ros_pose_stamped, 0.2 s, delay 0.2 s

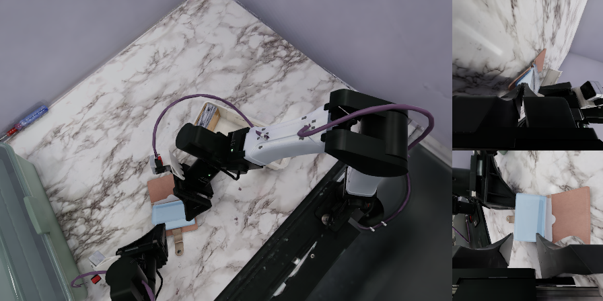R 278 10 45, 6 86 -51, 73 -39 -56, 50. L 292 95 27, 67 -42 -61, 52 -32 79, 0. Camera 149 3 752, 21 -22 -95, -72 -69 0
right_pose: {position: {x: 0.2780, y: 0.0100, z: 0.0448}, orientation: {x: -0.804, y: -0.334, z: -0.221, w: 0.440}}
right_gripper: {position: 0.0497}
left_pose: {position: {x: 0.2919, y: 0.0955, z: 0.0271}, orientation: {x: 0.785, y: 0.433, z: 0.213, w: 0.387}}
left_gripper: {position: 0.0000}

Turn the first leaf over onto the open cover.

right_pose: {position: {x: 0.2757, y: 0.0128, z: 0.0455}, orientation: {x: -0.800, y: -0.339, z: -0.218, w: 0.444}}
right_gripper: {position: 0.0458}
left_pose: {position: {x: 0.3013, y: 0.0863, z: 0.0359}, orientation: {x: 0.787, y: 0.415, z: 0.214, w: 0.402}}
